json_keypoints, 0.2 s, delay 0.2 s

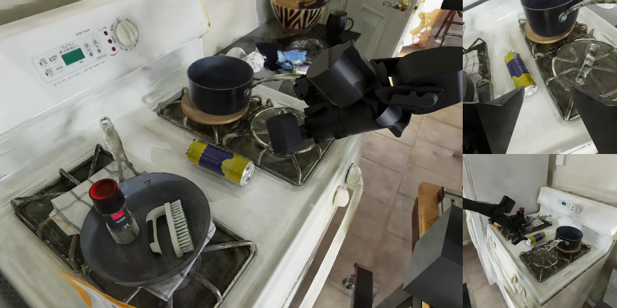R 397 91 137, 70 -14 -70, -37 -91 -19, 62. Camera 244 500 508, 40 -58 -71, -82 -58 2
{"arm": {"points": [313.4, 107.2, 221.9, 412.2, 127.9, 145.3, 381.9, 53.6, 129.7]}}

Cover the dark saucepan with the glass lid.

{"arm": {"points": [316.1, 33.8, 184.7, 421.9, 39.6, 115.3, 394.5, -36.8, 114.6]}}
